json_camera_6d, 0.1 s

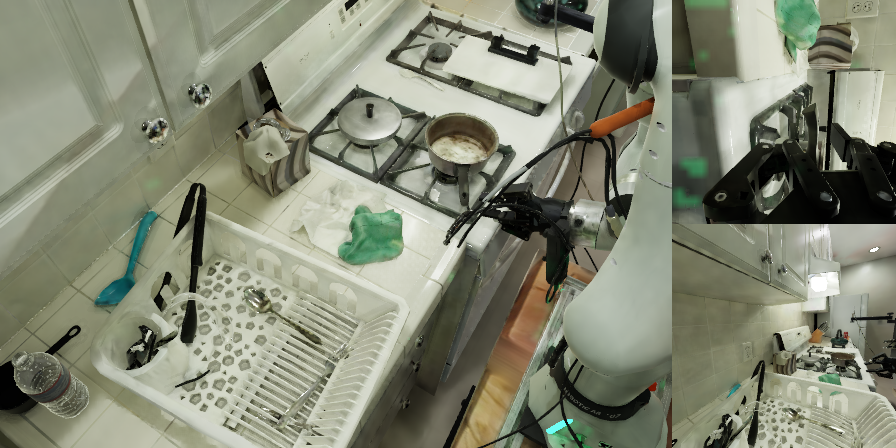R 305 -39 1085, -83 -20 53, -25 -70 -67, 35. Camera 929, 0 -59 -81
{"arm": {"position": [0.305, -0.039, 1.085], "rotation": [-0.505, 0.682, -0.530, -0.251, -0.703, -0.666], "gripper": 0.035}}

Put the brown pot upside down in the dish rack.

{"arm": {"position": [0.306, -0.047, 1.087], "rotation": [-0.523, 0.686, -0.506, -0.233, -0.686, -0.689], "gripper": 0.035}}
